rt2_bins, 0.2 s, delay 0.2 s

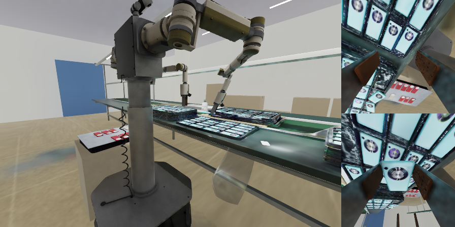R 551 -171 108, -15 33 -93, -93 -37 2, 54. L 432 31 161, 0 -1 -100, -87 -49 0, 67. Camera -371 -762 283, 62 76 -18, 78 -63 0

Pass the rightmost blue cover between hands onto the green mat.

0 130 18 113 128 126 104 126 128 128 128 128 128 128 57
